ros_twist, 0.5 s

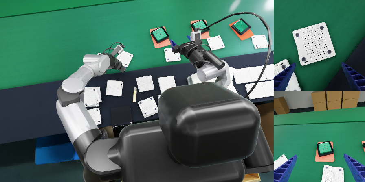R 522 -218 247, 91 22 -36, 18 -97 -13, 103. L 530 139 41, 34 -39 -85, -77 -64 -1, 103. Camera 74 106 1022, 24 -5 -97, -17 -99 1

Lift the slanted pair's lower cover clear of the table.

right_twist: {linear: {x: -0.073, y: 0.013, z: 0.011}, angular: {x: 0.33, y: 0.29, z: 0.08}}
right_gripper: {position: 0.103}
left_twist: {linear: {x: -0.117, y: 0.074, z: 0.038}, angular: {x: 0.12, y: 0.09, z: -0.65}}
left_gripper: {position: 0.103}
